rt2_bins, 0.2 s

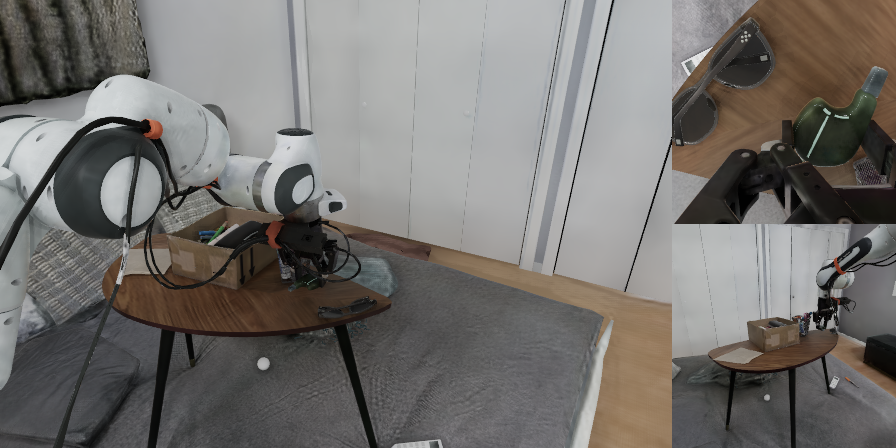R 696 -40 54, 12 0 -99, -3 100 -1, 54. Camera -92 -462 584, 83 38 -40, 41 -91 -1

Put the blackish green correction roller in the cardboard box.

0 124 145 156 128 128 128 213
